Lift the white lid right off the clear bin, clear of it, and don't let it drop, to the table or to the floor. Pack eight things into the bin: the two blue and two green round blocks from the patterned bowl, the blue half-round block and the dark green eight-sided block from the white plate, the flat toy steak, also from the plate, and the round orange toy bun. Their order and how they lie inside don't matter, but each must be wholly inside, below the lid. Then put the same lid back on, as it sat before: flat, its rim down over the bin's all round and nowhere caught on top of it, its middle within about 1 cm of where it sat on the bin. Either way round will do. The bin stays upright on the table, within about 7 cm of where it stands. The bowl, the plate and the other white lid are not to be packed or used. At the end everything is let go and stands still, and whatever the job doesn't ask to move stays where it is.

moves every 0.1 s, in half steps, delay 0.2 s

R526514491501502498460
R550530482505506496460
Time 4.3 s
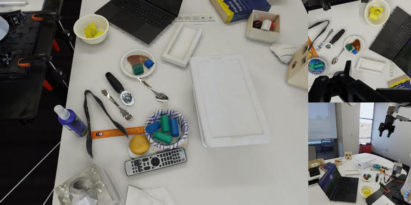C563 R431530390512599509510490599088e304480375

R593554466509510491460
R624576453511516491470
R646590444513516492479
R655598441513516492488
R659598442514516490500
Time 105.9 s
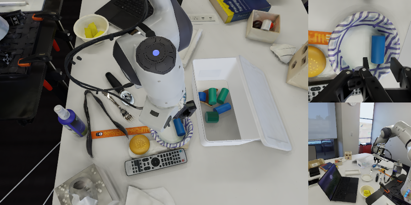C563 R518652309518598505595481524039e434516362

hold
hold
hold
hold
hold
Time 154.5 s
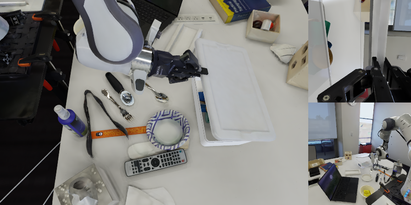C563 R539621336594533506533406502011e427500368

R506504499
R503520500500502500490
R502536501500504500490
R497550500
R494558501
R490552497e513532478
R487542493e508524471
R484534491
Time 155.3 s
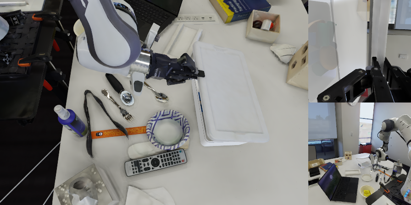C563 R537626337594533505533406501011e429502367

R480536490
R475544494
R470552498
R468566500e508530471
R467576498500502507490e509536467
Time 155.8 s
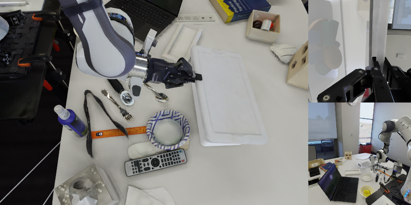C563 R536629336595530505530405502011e429505363

R468572500501502508490
R473574500501502508490
R476574500502500511490
R477576501502500511490e511538478
R479576502502500511490e509538474
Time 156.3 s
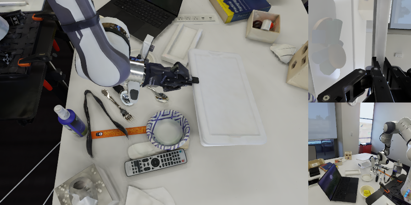C563 R535633336596528504528404502011e430508359

R482574502502500511490
R486574502503500512490
R489572502503500512490
R489568502503498512490e507538476
R489562502503498512490e506534477
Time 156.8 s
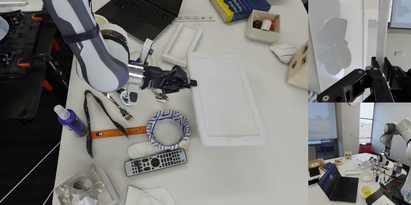C563 R534637336596527503527404502012e430510356

R488558503502498514490
R485556504502498514490
R485554504502498514490
R483554503502496514490
R485550504502496514490
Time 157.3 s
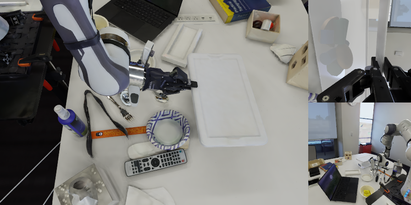C563 R535639336596527503527404502013e430512353

R485546504502496514490
R485542504502498514490
R484540506502498514490
R479540505502498514490
R472540505502498514490
